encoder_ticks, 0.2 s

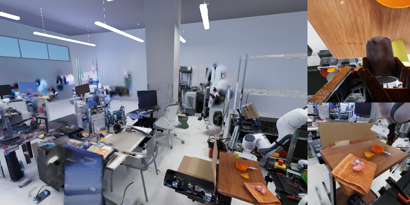R joints 41 34 -43 -123 -27 142 119, 550 -126 92, -4 -62 -78, 100 -7 0, 43. Camera 747 1379 888, 46 -86 -22, -88 -47 0
2510,2436,1561,650,1737,3658,3399,43

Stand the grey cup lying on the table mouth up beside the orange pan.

2516,2493,1558,659,1725,3682,3426,3
